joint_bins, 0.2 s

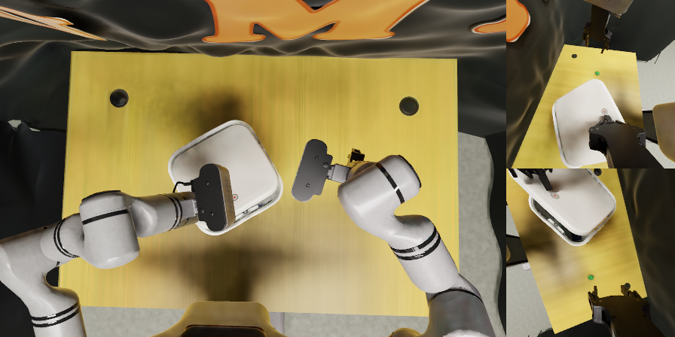R joints -82 -50 33 -60 -70 -104 -223, 387 -251 373, 10 -12 -99, 96 -25 12, 64. L joints -90 -76 98 76 85 107 -172, 325 0 381, 6 -37 -93, -99 -17 0, 0. Camera 351 -59 1134, 5 0 -100, 2 -100 0

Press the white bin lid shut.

128 128 128 128 128 128 128 255 123 124 138 128 128 124 127 0
